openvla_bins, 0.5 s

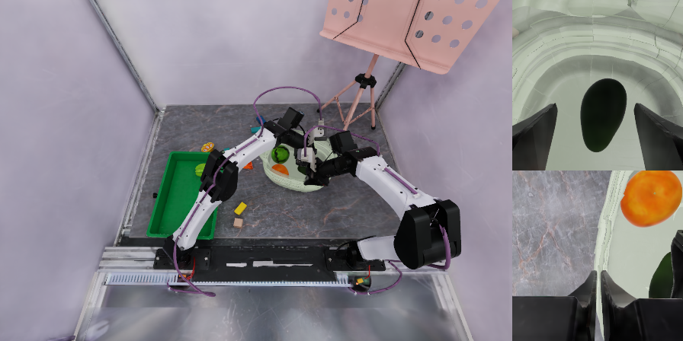R 181 40 809, -71 27 66, 14 -86 50, 4. L 228 -52 880, 86 38 33, -15 82 -55, 74. Camera 855, -3 -49 -87

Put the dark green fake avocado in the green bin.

128 128 128 128 128 128 0 131 148 143 133 140 147 220
